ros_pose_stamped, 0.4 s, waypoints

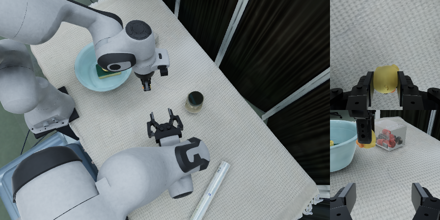R 374 -37 136, 26 90 -35, 96 -28 0, 60. L 380 93 163, -3 -5 -100, -35 -94 6, 25. Camera 255 -270 1039, 15 25 -96, 87 -49 1
right_pose: {position: {x: 0.3737, y: -0.0374, z: 0.1361}, orientation: {x: -0.655, y: -0.495, z: -0.457, w: 0.343}}
right_gripper: {position: 0.0597}
left_pose: {position: {x: 0.3798, y: 0.0929, z: 0.1628}, orientation: {x: 0.984, y: -0.177, z: -0.009, w: 0.028}}
left_gripper: {position: 0.0248}

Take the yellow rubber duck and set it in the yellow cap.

right_pose: {position: {x: 0.3708, y: -0.0486, z: 0.1368}, orientation: {x: -0.655, y: -0.494, z: -0.458, w: 0.344}}
right_gripper: {position: 0.0600}
left_pose: {position: {x: 0.3566, y: 0.1415, z: 0.1631}, orientation: {x: 0.976, y: -0.215, z: -0.015, w: 0.033}}
left_gripper: {position: 0.0000}
